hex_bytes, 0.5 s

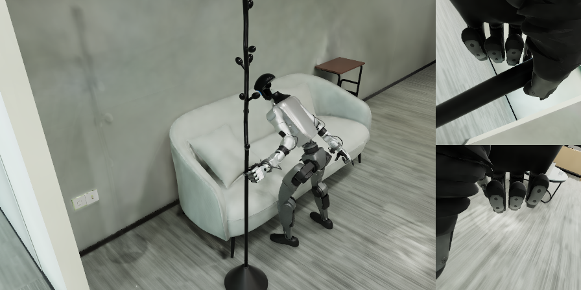R 784 1341 2081, -13 99 11, -86 -17 48, 91, tips -27 -51 133, -35 -166 122, -3 -86 83, 11 -90 81, 23 -97 75. L 102 1071 1597, -99 1 15, -15 3 -99, 10, tips 6 87 131, 7 112 133, 9 90 84, 21 93 81, 32 98 73. Camera 1915, -1 49 87, 100 3 0

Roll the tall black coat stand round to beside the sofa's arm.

8008008008008008000008008008008008008008008008008008008008008008007E46B385E6237FE80CFFF800800800800800800800800800800800800800800800
